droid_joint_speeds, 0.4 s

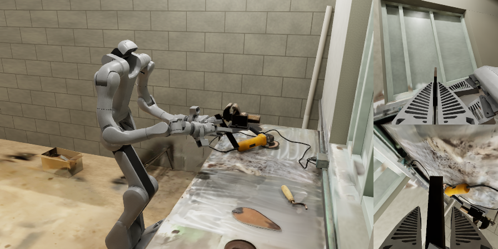R joints -71 -16 -13 -110 159 4 -46, 577 45 225, 60 75 -28, -74 39 -55, 73. L joints 91 20 18 -107 0 -23 5, 545 63 287, 90 -37 24, -33 -93 -18, 6. Camera 956 -1673 911, -32 88 -34, 94 34 0

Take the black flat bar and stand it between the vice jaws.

[-0.24, -0.13, 0.22, -0.30, 0.09, -0.01, -0.09, 0.38, 0.05, 0.00, -0.03, -0.10, 0.00, 0.10, 0.03, 1.00]
